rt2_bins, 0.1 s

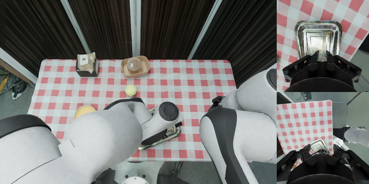R 324 -251 300, -3 1 -100, -100 0 3, 85. L 332 -77 46, 0 1 -100, -88 -47 -1, 28. Camera 177 -2 897, 37 5 -93, 11 -99 -1

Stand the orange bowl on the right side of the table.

0 129 134 127 131 129 129 18 128 135 135 129 128 132 172
